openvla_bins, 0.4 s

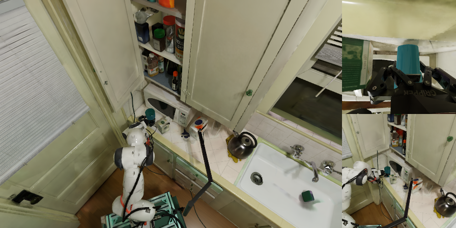R -179 32 1592, 50 -41 76, -85 -42 32, 76. Camera 1372, 0 -58 -81

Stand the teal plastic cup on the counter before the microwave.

128 128 128 128 128 128 104
